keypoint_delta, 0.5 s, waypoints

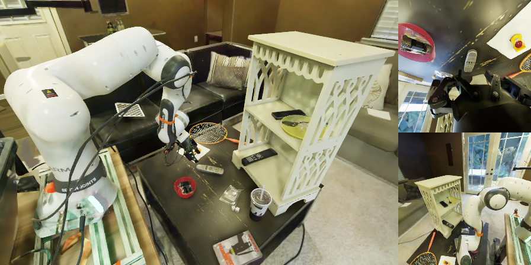R -16 784 850, 57 82 -9, 17 0 99, 68. Camera 888, -1 58 81, 100 1 0

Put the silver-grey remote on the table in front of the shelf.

R503500501499502504498502495
